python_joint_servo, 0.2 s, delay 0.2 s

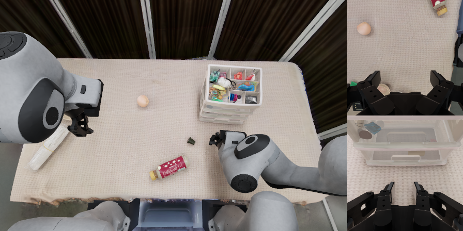R joints 82 -24 -93 -169 -154 147 93, 350 -226 55, 63 -5 -78, -8 -100 0, 33. L joints 1 -41 -1 -154 -1 113 45, 332 246 309, 1 0 -100, -100 -1 -1, 85. Camera 131 -19 860, 36 1 -93, 2 -100 -1
right.servo_j([1.433, -0.411, -1.622, -2.945, -2.692, 2.568, 1.617])
right.gripper.move(0.033)
left.servo_j([0.013, -0.717, -0.011, -2.681, -0.012, 1.975, 0.778])
left.gripper.move(0.085)

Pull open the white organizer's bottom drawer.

right.servo_j([1.427, -0.400, -1.616, -2.944, -2.692, 2.572, 1.619])
right.gripper.move(0.034)
